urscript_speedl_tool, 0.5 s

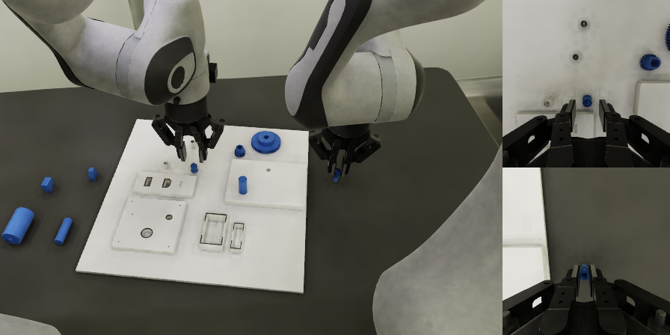R 164 649 596, 0 100 0, 99 0 -11, 12. L -116 646 630, 0 100 0, 99 0 -11, 29. Camera 702, 0 74 67, 100 0 0

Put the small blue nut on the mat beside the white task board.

speedl(in_tool([0.000, 0.001, 0.014, 0.00, 0.00, 0.00]), a=5) # right
rq_move(255) # right
speedl(in_tool([0.000, -0.001, 0.000, 0.00, 0.00, 0.00]), a=5) # left
rq_move(168) # left
